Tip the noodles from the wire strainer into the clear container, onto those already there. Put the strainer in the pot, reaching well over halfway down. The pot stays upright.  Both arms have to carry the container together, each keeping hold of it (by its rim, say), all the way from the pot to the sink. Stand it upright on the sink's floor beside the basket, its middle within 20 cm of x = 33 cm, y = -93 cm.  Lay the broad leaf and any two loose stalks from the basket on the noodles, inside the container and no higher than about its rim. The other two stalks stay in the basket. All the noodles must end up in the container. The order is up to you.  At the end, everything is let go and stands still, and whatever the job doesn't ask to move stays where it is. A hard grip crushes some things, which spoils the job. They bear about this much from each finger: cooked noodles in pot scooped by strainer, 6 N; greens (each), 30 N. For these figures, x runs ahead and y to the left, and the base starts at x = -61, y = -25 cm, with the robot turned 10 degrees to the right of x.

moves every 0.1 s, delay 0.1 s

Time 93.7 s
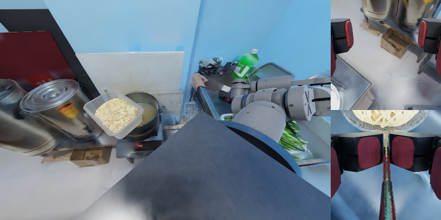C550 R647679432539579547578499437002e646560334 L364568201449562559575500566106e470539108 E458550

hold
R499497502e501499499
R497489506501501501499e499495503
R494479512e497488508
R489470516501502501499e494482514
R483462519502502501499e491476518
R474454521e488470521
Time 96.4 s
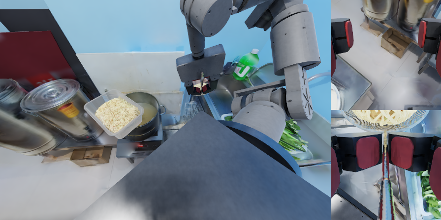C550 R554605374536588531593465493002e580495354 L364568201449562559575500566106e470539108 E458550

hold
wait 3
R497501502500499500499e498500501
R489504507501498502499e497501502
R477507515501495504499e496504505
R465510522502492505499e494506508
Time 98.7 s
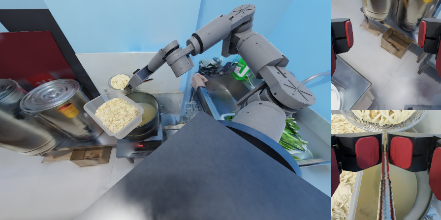C550 R435615398440568542549490587002e565522375 L364568201449562559575500566106e470539108 E458550

R457499465508479504499e496518508
R464500466507481503499e496516506
R472500468506483503499e498514505
R479500472505486503499e499511504
R487500479504490502499e499508503
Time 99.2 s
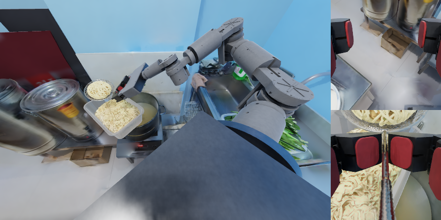C550 R417615381424559526519481596002e564529378 L364568201449562559575500566106e470539108 E458550

R493500488502494501499e499505502
R497500495e499502500
R499499499
hold
hold
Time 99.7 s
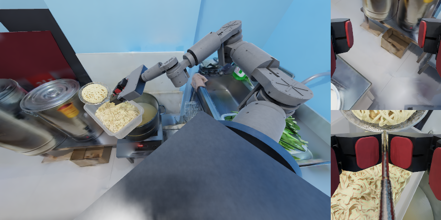C550 R416615379422558524514480597002e564531378 L364568201449562559575500566106e470539108 E458550

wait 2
R499500504507496500499
R499501510513492499499
R499501512516490499499e505496499
R499501512515490500499e505496499
R499501511515491500499
R498500510516491499499
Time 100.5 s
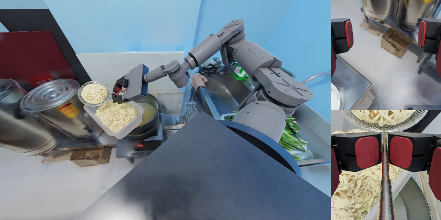C550 R415615384418552525498455589002e566532379 L364568201449562559575500566106e470539108 E458550

R498499510516491499499
R498498510516492500499
R498497510516492500499
R497496509516492499499
R497496509516493499499
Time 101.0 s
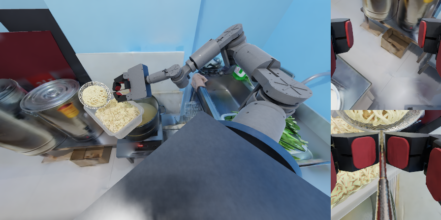C550 R414614389415545526484430570002e568535380 L364568201449562559575500566106e470539108 E458550

R497496509516493499499
R497497508516493499499
R497497507516493499498
R496497506517493499498
R496496506517494499498
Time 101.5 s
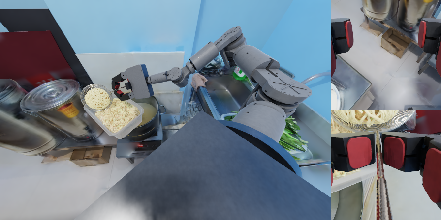C550 R412613393412539527474413542002e569537380 L364568201449562559575500566106e470539108 E458550

R496495505517494499498
R497494504517494499498
R497494503517494499498
R496494502517494499498
R497495502517495499498
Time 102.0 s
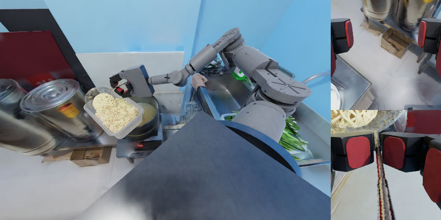C550 R411609397409531528470405510002e568538381 L364568201449562559575500566106e470539108 E458550

R497495501518495499498
R496494501517495499498
R495493499515496499498
R495492500515496498498
R496492500515496498498
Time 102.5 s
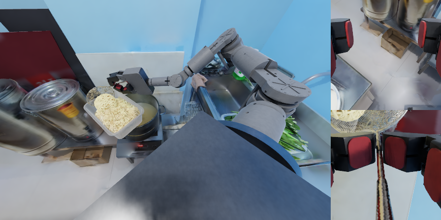C550 R408606397408525529468408479002e565538380 L364568201449562559575500566106e470539108 E458550

R496492500515497499498
R495493498515497499498
R495491498515497499498
R495489499515497499498e485486493
R495488499512498499498e485482491
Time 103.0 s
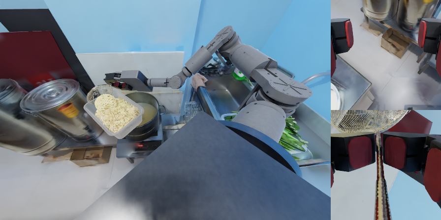C550 R406601397406519529469418453002e560535379 L364568201449562559575500566106e470539108 E458550

R496488499509499499498
R496486500508499499498
R496486501508499499498
R497491501505499499498e490485491
R497491500506500499498e487483489
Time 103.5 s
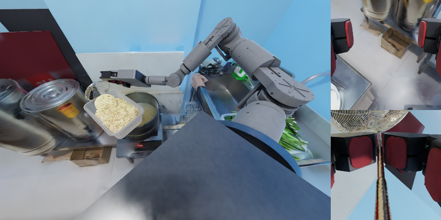C550 R403594396406516529469426441002e556528375 L364568201449562559575500566106e470539108 E458550

R496486499508499500498
R496487499508499500498
R496488499508499499498e487484487
R496487500509499499498e484480484
R496488500510499499498
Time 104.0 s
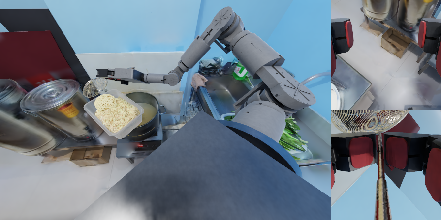C550 R401588396405513530469436429002e550521370 L364568201449562559575500566106e470539108 E458550

R495487499510499499498
R496489499508499499498e487486485
R498494500504500500498e489489488
R499497500
hold
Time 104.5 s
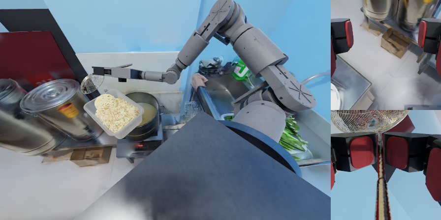C550 R399582395405509530470444422002e545516365 L364568201449562559575500566106e470539108 E458550

hold
hold
hold
hold
R514503513502502497498e510493499
R549509544506505491498e534480498
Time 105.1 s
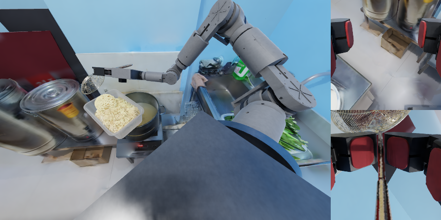C550 R401583396405511530469446422002e551514364 L364568200448562559575500566106e470539108 E458550

R591514575509510486499e560470495
R615519580507513484499e573472491
R610520564503513487499e570480489
R576513538500509493499e549491491
R531506513499503497499e521497496
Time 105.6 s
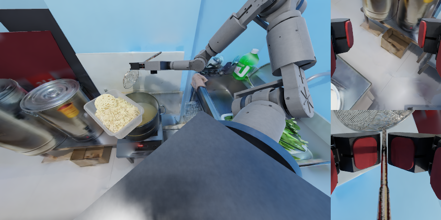C550 R452593431418528550442463427002e575504362 L364568201449562559575500566106e470539108 E458550

R505500502
hold
hold
hold
hold
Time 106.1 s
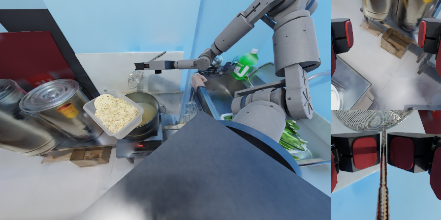C550 R452593430418529549443463427002e577504361 L364568201449562559575500566106e470539108 E458550

hold
R497511498499499498499e493501501
R488540492497496491499e476504505
R480577485495492483499e456509508
R480606482494491476499e441518509
R485621483495492472499e431527508
R489619486497494472499e428536504
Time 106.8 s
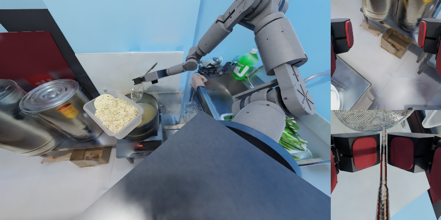C550 R444634424427558537441475423002e556511363 L364568201449562559575500566106e471539108 E458550

R492606491499497475499e433541499
R491585494501499481499e442541494
R491561496502500487499e457535493
R493536497502501492499e475523495
R498513499501500497499e489508496
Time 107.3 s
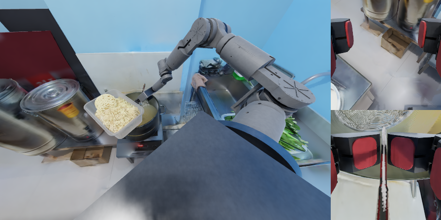C550 R439673421448577536438494422002e531527363 L364568201449562559575500566106e470539108 E458550

R499502499
hold
hold
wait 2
R501506500
R501511500
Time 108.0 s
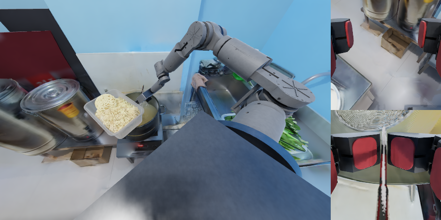C550 R439673421447577536438494422002e528529362 L364568201449562559575500566106e470539108 E458550

R499513500
R500514500
R500513499
R500513499
R499513499
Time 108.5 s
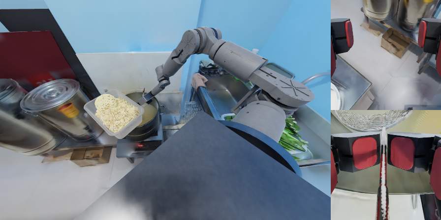C550 R440681422448577536438495422002e523534360 L364568201449562559575500566106e470539108 E458550

R500514499
R499508499500500500540
R500502499500501500540
R501501500500500500540
R500500500500500500540
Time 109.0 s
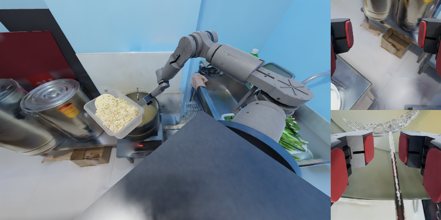C550 R439684422448577537438495422046e521537359 L364568201449562559575500566106e470539108 E458550

R500500499500500500540
R500500500500500500530
R500500500500500500524
R500500500500500500507
hold
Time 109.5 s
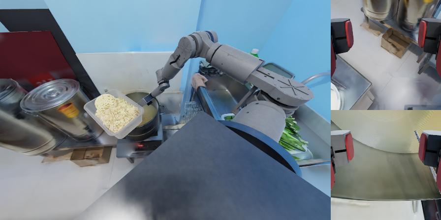C550 R439684422448577537438495422106e521537359 L364568201449562559575500566106e470539108 E458550

hold
hold
R503496498
R506491496
R507489495
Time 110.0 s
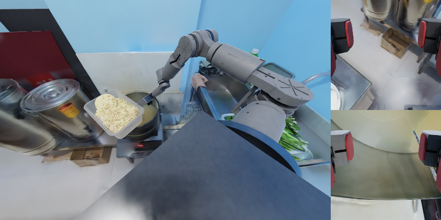C550 R441682421448577537438495422106e521535358 L364568201449562559575500566106e470539108 E458550

R507488495
R505492497
R505491497
R507490495
R507489494
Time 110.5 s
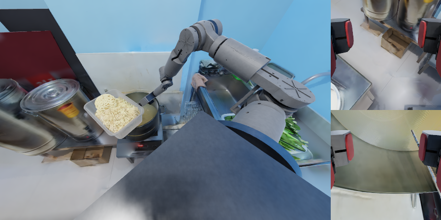C550 R444677418448577537438495422106e521529355 L364568201449562559575500566106e470539108 E458550

R506488495
R506489496
R506490496
R504489497
R503487498
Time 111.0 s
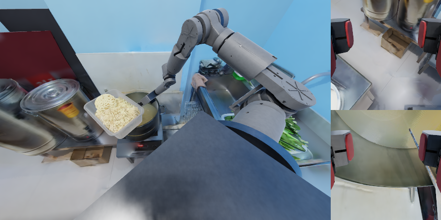C550 R447672416448577537438494422106e523523352 L364568201449562559575500566106e470539108 E458550

R503486498
R503486498
R503486498
R503490498
R501489499
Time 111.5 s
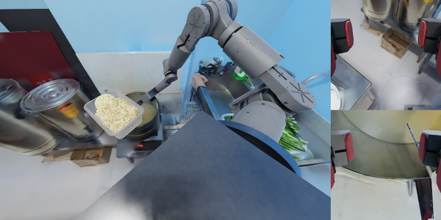C550 R448665415447577537438495422106e526517351 L364568201449562559575500566106e470539108 E458550

R500487500
R500486501
R500486501
R500489500
R500495500
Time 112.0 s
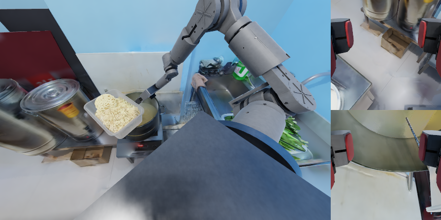C550 R449658415447577537438495422106e531513352 L364568201449562559575500566106e470539108 E458550

hold
hold
hold
R502498500498503502500e505498503
R505493499492511507500e514495506
R508485498484521513500e523490509
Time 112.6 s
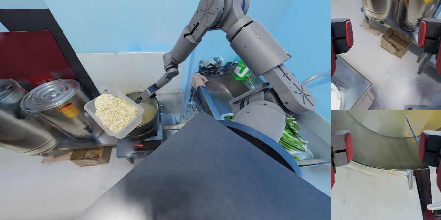C550 R450657415447577536433489427106e536510354 L364568201449562559575500566106e470539108 E458550

R510476498477529520500e533486510
R510468499473535525500e541485511
R508461499470538528500e546486510
R507457500468539530500e549488508
R507455502468538531500e550491506
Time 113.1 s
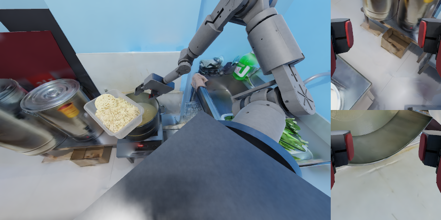C550 R455640413437568537426433498106e555504358 L364568201449562559575500566106e470539108 E458550

R506456502470534529500e546494503
R507462503474528525500e541497502
R505469504480521520500e532499501
R503482503488512511500e518500500
R501493501496505504500e507500500
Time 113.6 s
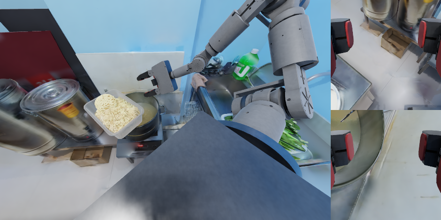C550 R458623414429557542470422555106e573502360 L364568201449562559575500566106e470539108 E458550

hold
hold
hold
hold
R498500500499501501500e499501501
R490498499496504504500e492502502
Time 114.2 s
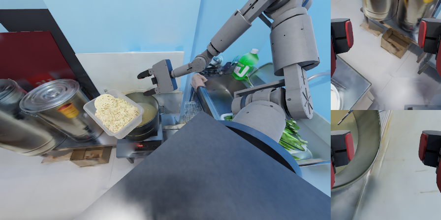C550 R457622414429556543472422556106e572502360 L364568201449562559575500566106e470539108 E458550

R480496497492507508500e483503502
R472495496488510512500e474504503
R467495494486513515500e466507503
R464496493483515518500e461510503
R464498493481517520500e458514502
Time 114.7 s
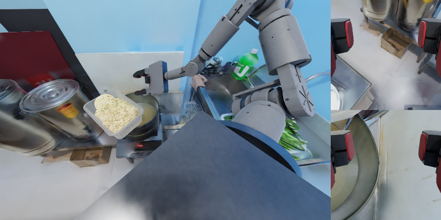C550 R444619412426550545499432573106e562505361 L364568201449562559575500566106e470539108 E458550

R465501489480518520500e456517500
R469506487478518520500e456519498
R474509486478518520500e457521496
R480512486480517518500e460523495
R485512486482516517500e464523494
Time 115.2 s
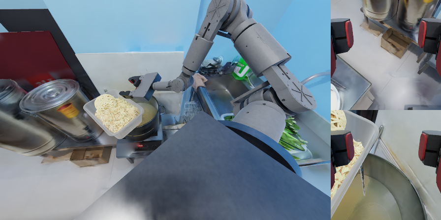C550 R427622405426540553548477585106e539515360 L364568201449562559575500566106e470539108 E458550

R491511488484514515500e470521493
R495512489487512512500e476518493
R498509492491509508500e483514495
R499506495495505505500e491507497
R500503498498501502500e496503498
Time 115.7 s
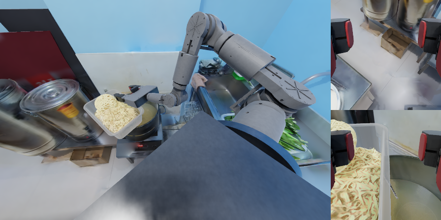C550 R423627400428538559565506575106e527523357 L364568201449562559575500566106e470539108 E458550

hold
hold
hold
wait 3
L498498500e499500499
L493494502501501502500e495499496
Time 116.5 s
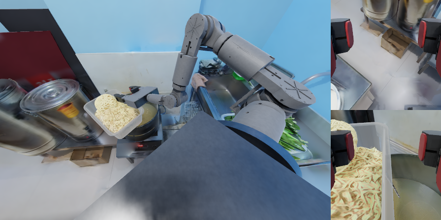C550 R424628400428538559565506575106e526524357 L364568201449563559575500566106e469539107 E458550

L485488505502503505500e490501493
L477482507503504507500e484500489
L470477509504505508500e478499486
L463473511504505510500e472499484
L458470513505506512500e467500483
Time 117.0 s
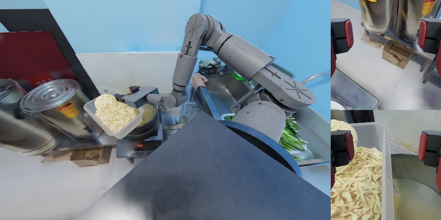C550 R424628400428538559565506575106e526524357 L353559204446554565579505561106e462538103 E458550

L452467514505506513500e462501482
L447466515506505514500e457502483
L444467517506505515500e452505484
L440467518506504515500e448505487
L437470520505503516500e444506490
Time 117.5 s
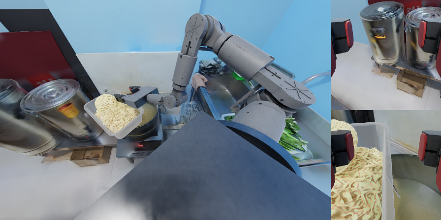C550 R424628400428538559565506575106e526524357 L322539213442529576581523554106e437540094 E458550

L436475522505502516500e442509494
L436480524504501516500e440512499
L438484527504500516500e438514504
L440490529503499515500e439516509
L443496532502498515500e439517515
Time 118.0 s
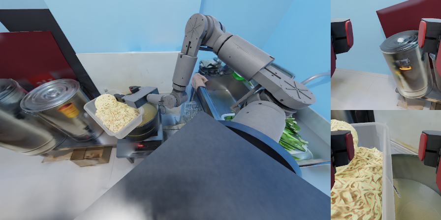C550 R424628400428538559565506575106e526524357 L289529226437506577572542555106e406546095 E458550

L448500534501497515500e442519519
L454503537500496514500e444520525
L461507542499496514500e446521529
L469510544498496515500e451522533
L477510544498495514500e457523535
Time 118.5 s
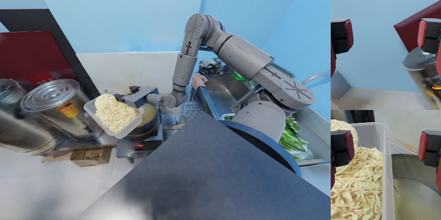C550 R424628400428538559565506575106e526524357 L265532246432489573553561559106e377556107 E458550

L484512545499495512500e461523538
L491511544499496512500e466521539
L500512544498496511500e472522539
L504512540497496510500e477520538
L508510537498497509500e481518536
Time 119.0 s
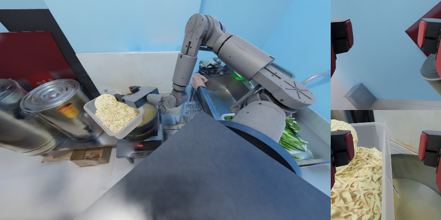C550 R424628400428538559565506575106e526524357 L262537269431476568534572560106e360567127 E458550

L510506532499497509500e485516533
L512504528499497508500e489514530
L512503523499497507500e491512526
L511502518499498505500e494509520
L508501513499499504500e496506514
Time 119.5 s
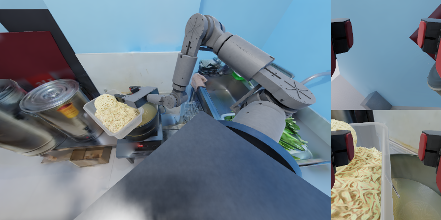C550 R424628400429538559565506575106e526524357 L267539282431469565521577560106e354574141 E458550

L505500507e498504509
L502500502e499502504
hold
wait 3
L499502501500499500500e499501503
L496506501498498501500e499502505
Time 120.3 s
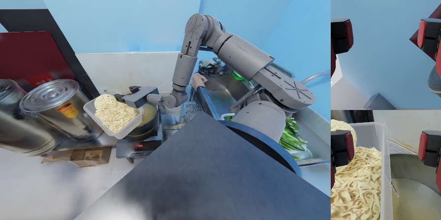C550 R424628400428538559565506575106e526524357 L268540284431468565519578560106e353576144 E458550

L491512501496497503500e499502506
L487517501494495505500e498502508
L484521502492494506500e498503511
L482526502490493507500e498504513
L481529503488492510500e497505515
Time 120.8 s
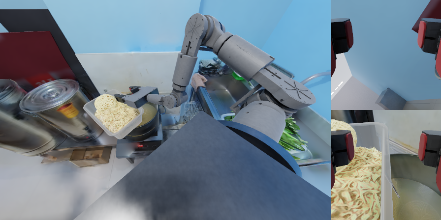C550 R424628400428538559565506575106e526524357 L260551284427470562507586550106e352577149 E458550

L481531504486491512500e497505518
L482531505484491514500e498506520
L484531506482491516500e498506521
L489528508481492518500e499506523
L492525511480492521500e500507525
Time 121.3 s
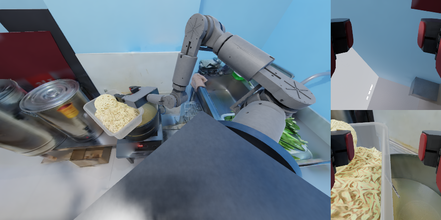C550 R424628400428538559565506575106e526524357 L251568287426468559475595520106e351581160 E458550

L498521514479492524500e500508528
L507517520477493527500e501507530
L514512525477494530500e503507530
L522506530477496532500e504508531
L531502535477497534500e505506530
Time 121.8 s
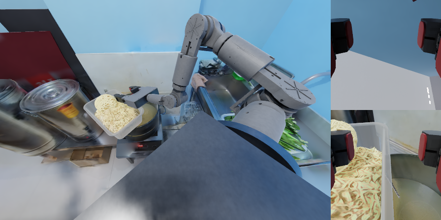C550 R424628400428538559565506575106e526524357 L255577298437458566431569478106e352584175 E458550

L543499542477499538500e507506532
L555498547478501540500e509507533
L566498550479503542500e510507532
L575498550481505544500e512506532
L587502552483507546500e514506533
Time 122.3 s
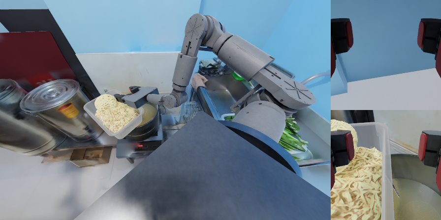C550 R424628400428538559565506575106e526524357 L285576322474454585406491466106e357588191 E458550

L596507551485509547500e516506533
L603511547487511548500e516505530
L607518540488512549500e517504528
L609524533490514550500e518504528
L608530526493516549500e517502526
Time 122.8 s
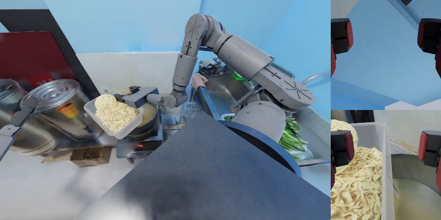C550 R424628400428538559565506575106e526524357 L338582345526477594449414493106e366591207 E458550

L603532517496517548500e516501523
L599535509497518548500e520503523
L592539503498519547500e521503522
L583539497500519544500e520501520
L574539491501520543500e520502519
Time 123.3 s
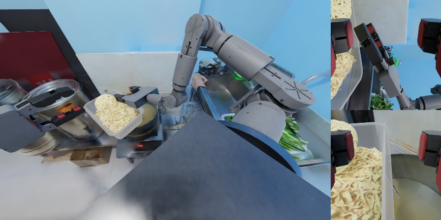C550 R424628400428538559565506575106e526524357 L389602349558521579534406501106e376592219 E458550

L564538488502520540500e519500517
L556531487504520539500e519500516
L547529486504519537500e518501514
L541525485505519535500e517501512
L535521485505518532500e517501511
